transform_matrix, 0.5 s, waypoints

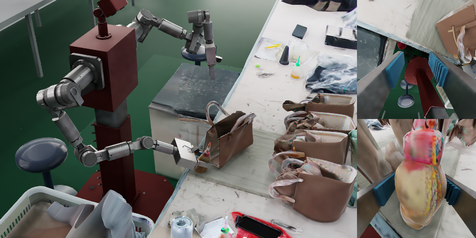R 494 -42 58, 75 46 -47, 52 -85 0, 65. L 400 325 293, 15 -8 -98, 35 -93 13, 41. Camera 885 -1471 1295, -29 77 -56, 94 35 0
right matrix: 0.401 0.524 0.752 0.494 0.250 -0.852 0.460 -0.042 0.881 0.003 -0.473 0.058; gripper: 0.065
left matrix: 0.925 0.347 0.154 0.400 0.363 -0.928 -0.083 0.325 0.114 0.133 -0.985 0.293; gripper: 0.041

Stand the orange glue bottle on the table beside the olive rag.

right gripper: 0.056
left matrix: 0.925 0.348 0.154 0.400 0.363 -0.928 -0.083 0.325 0.114 0.133 -0.985 0.293
